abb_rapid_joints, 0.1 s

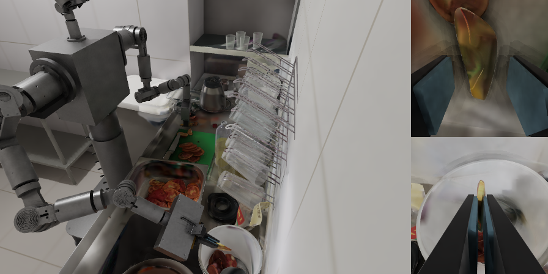R joints 139 -61 40 75 18 -45 -128, 649 -441 214, 85 7 -52, -3 -98 -18, 3. L joints -91 -98 113 -117 6 123 -34, 286 350 26, -5 -1 -100, 23 -97 0, 43. Camera 726 -793 888, -21 75 -63, 96 27 0
T_ROB_R: MoveAbsJ [139.3,-61.1,39.6,75.4,18.4,-44.9,-127.7], vmax, fine, tool0;
T_ROB_R: g_MoveTo 3.2;
T_ROB_L: MoveAbsJ [-91.3,-97.6,113.5,-116.6,5.7,123.0,-34.3], vmax, fine, tool0;
T_ROB_L: g_MoveTo 43.0;

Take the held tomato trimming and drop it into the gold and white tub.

T_ROB_R: MoveAbsJ [139.4,-61.1,39.5,75.3,18.2,-45.1,-127.7], vmax, fine, tool0;
T_ROB_R: g_MoveTo 0.0;
T_ROB_L: MoveAbsJ [-91.2,-97.6,113.4,-116.2,5.7,122.6,-34.3], vmax, fine, tool0;
T_ROB_L: g_MoveTo 42.7;
